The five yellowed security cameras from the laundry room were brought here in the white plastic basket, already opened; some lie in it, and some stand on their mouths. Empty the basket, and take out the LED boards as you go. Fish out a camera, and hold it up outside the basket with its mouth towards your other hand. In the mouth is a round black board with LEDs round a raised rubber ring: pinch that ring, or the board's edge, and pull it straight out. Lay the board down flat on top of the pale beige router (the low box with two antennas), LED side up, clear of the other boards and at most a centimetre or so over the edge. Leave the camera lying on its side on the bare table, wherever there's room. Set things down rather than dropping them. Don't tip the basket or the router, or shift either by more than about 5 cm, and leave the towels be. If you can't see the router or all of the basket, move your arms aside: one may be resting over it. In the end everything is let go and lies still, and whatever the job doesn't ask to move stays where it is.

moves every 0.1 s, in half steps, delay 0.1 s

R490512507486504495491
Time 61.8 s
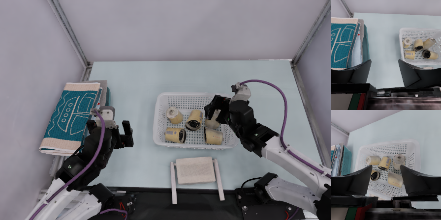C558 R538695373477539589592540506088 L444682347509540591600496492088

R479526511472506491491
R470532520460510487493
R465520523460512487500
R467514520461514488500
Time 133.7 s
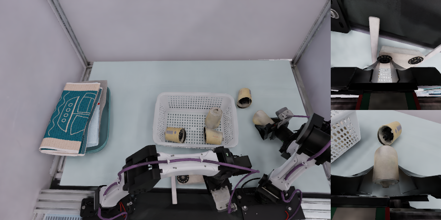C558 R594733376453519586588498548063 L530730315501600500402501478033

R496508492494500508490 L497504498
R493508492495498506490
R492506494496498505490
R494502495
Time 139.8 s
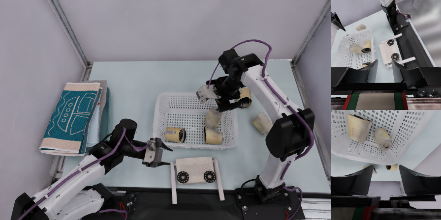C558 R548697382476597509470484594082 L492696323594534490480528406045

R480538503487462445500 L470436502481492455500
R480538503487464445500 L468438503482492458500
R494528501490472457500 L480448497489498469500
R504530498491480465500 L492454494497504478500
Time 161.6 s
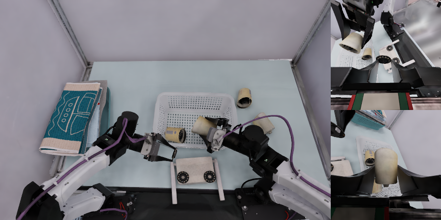C558 R522691352416513553536440572063 L495692324594525476470528409040

R522470550491504515490 L520506497522516517490
R530460566492508517490 L527502501527518518490
R525452557498508516490 L522498501522516514490
R517448556499506517490 L518502499522514514490
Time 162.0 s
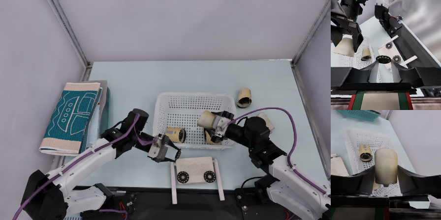C558 R528695359419516557542448575063 L497695324590534472461531413040

R519450560499506517490 L518504499523516515490
R529448578499510517490 L527502501527518518490
R524448567502508514490 L523498500522516514490
R520450563502506514490 L520500500522514514490
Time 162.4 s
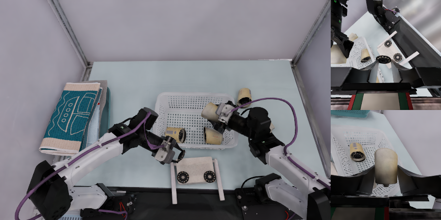C558 R534696370424518563552457574063 L501697323583546468450535421040

R520452566502506514490 L519500502522516514490
R529456583499510514490 L526500502524518518490
R524460567501508511490 L523498503520516513490
R523460568501508511490 L521500499519516515490
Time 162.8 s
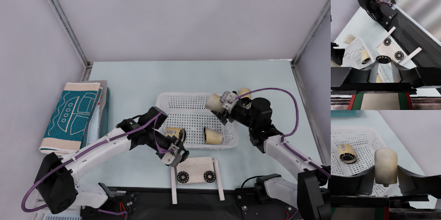C558 R539697380428519567558464573063 L504699323576555466441537428040

R522460570501506511490 L520500500521516516490
R530462589500510513490 L526500502524518518490
R525464572503508510490 L522498501520514513490
R525466569503508510490 L520500497519514515490
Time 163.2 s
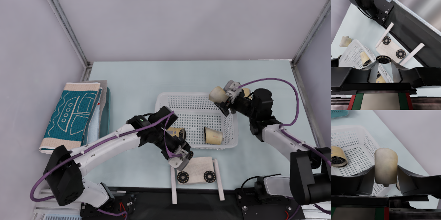C558 R544698390432521571564470570063 L508702323568565465432537437040

R525466572503508510490 L520500500521516516490
R532468590500510510490 L528498504524518518490
R526468575501508508490 L522498504520514513490
R525472572501508508490 L518502499519516515490
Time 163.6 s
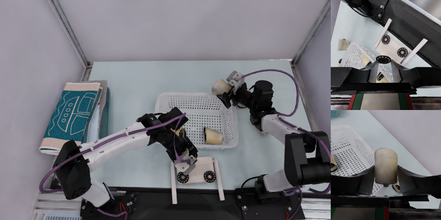C558 R549699400436522574570475567063 L511704323560573466425536445040

R526474575501508508490 L517500501521516516490
R533478591498510509490 L528498504524518518490
R530478576500510507490 L520498503519514515490
R531480574500510507490 L518500499518516516490
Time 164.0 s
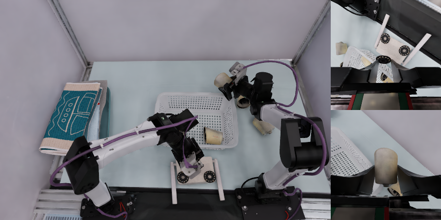C558 R553701411439523576573480565063 L514706323550580468418534455040

R530482576498510506490 L516502499519516517490
R537486594497512508490 L525500504524518518490
R534488574496512505490 L519500502519514515490
R535494570494512505490 L517500498518516516490
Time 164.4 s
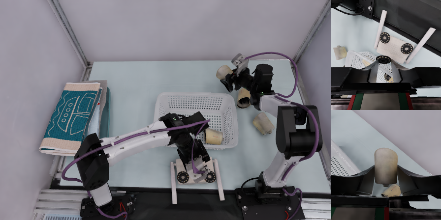C558 R556702422442523578577483562063 L518708323541587472412530464040

R535494572491512505490 L517500501519516517490
R539492590492514507490 L523500503523518520490
R537494574492514507490 L517500501519514515490
R537506566490514507490 L513504500519516517490
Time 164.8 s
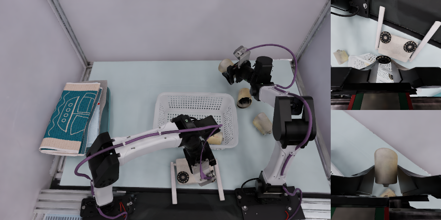C558 R561703433446525580580486558063 L522710323532592476407526473040

R534512567488514506490 L512504501521516519490
R537512584490516507490 L520504503523518520490
R533508566491514505490 L515504504518514516490
R525526552490514507490 L508512506519514517490
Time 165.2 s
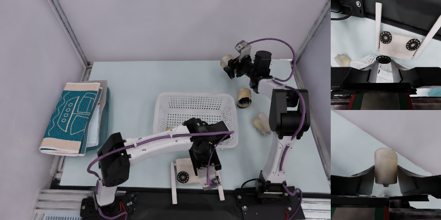C558 R564707442450527582583491554063 L524712323524595481404520482040

R517540546490514507490 L507516508521518519490
R513552555490516507490 L514520508524520521490
R510538546494512505490 L511514509519516517490
R504534538496512505490 L504526511518516516490
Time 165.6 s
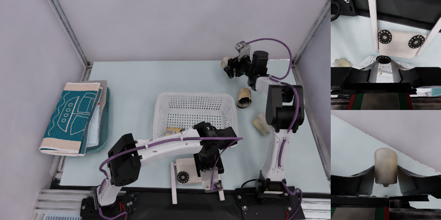C558 R567718449455533583587497549063 L527717324513599489401512491040

R501520531499510504490 L497528513516514515490
R496512535502510504490 L498530516517514513490
R492510537505508504490 L499532517517514513490
R487504533506506502490 L502530514514512511490
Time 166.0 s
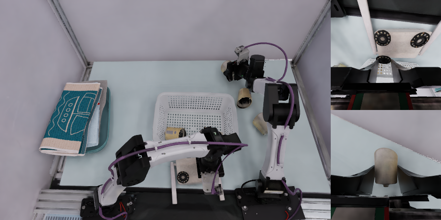C558 R569728451459538583590502543063 L527723326505600494400505498040

R486494532509504502490 L503524510513510510490
R487478530510502503490 L501516506510508507490
R489474527512502501490 L502514501506506505490
R490480523512500501490 L501512498506504502490
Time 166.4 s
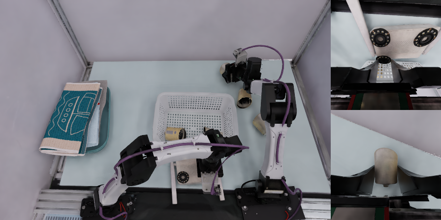C558 R568733452461539584591503541063 L527727328501600499400501502040

R490484523510500500490 L500512497
R490490520509498502490 L500516497
R489496517507498500490 L501516496
R489498514 L502514497
